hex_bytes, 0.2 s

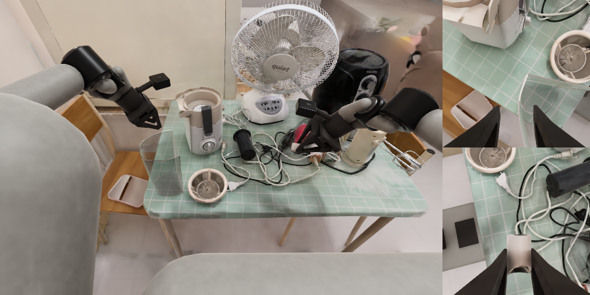R 217 426 415, -56 82 14, 24 0 97, 21. L -189 403 489, 37 90 24, 54 0 -84, 31. Base. Camera 632, 0 72 70, 100 0 0

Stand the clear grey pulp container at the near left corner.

800800800800800800FFF8098017E9800800800A43800800800
